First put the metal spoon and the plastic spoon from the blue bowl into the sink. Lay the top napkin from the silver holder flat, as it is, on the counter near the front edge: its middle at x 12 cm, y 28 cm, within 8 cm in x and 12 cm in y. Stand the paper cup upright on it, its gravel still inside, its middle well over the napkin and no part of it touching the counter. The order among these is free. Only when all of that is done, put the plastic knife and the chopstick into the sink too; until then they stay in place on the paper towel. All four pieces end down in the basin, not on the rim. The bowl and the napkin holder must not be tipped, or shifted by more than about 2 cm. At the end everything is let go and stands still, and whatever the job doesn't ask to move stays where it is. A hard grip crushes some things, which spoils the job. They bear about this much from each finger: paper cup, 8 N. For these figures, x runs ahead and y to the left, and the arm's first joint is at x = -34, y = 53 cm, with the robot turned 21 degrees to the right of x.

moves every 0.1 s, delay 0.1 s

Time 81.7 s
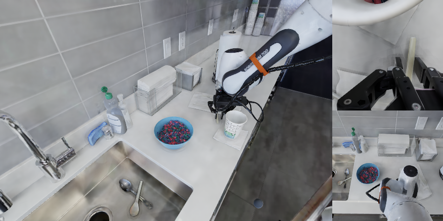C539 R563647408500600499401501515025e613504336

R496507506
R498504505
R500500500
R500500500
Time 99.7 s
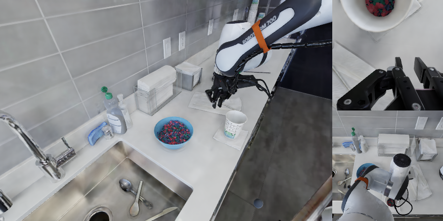C539 R555620399498600500404499471026e606491311

R523512545499484498500
R523513546499485498500
R523514546499485498500
R522515546499486498500
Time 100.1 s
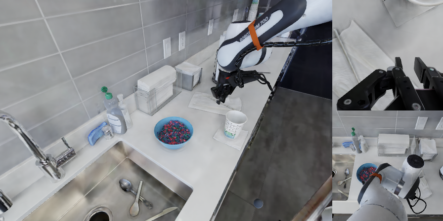C539 R563622410498600501410499457026e605494317

R522516545499487498500
R521518545499487498500
R521520544499488498500
R519521542499489498500
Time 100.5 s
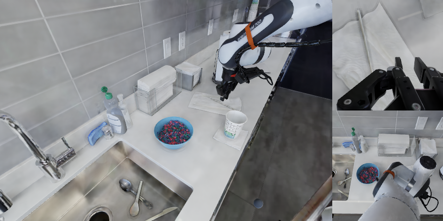C539 R571626421499600501416500445026e603498324

R515521538498491498500
R511519533498492499500
R505514524498495499500
R503514520499496499500
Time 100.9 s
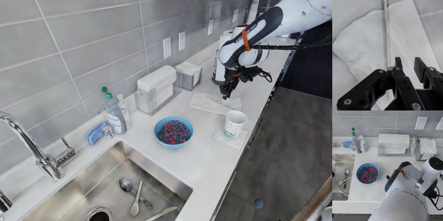C539 R577630430500600501421500438026e603503331

R501514516
R501514515
R501514515
R502513515499499500500
